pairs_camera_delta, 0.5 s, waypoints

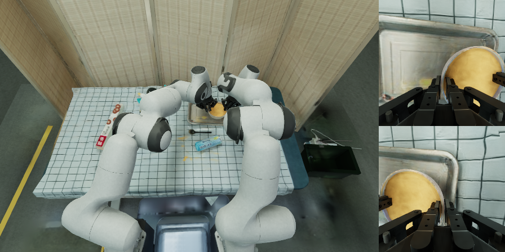R 228 -103 1301, -24 53 81, 97 9 23, 7. L 114 -101 1297, 22 51 83, 98 -15 -16, 8. Camera 1099, 1 -54 -84

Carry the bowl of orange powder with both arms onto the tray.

R: position x=-1 y=+3 z=+3 rotation rx=-0.5 ry=+0.2 rz=-0.1 grip=+23 | L: position x=-2 y=+3 z=+4 rotation rx=-0.3 ry=-0.5 rz=+0.0 grip=+22
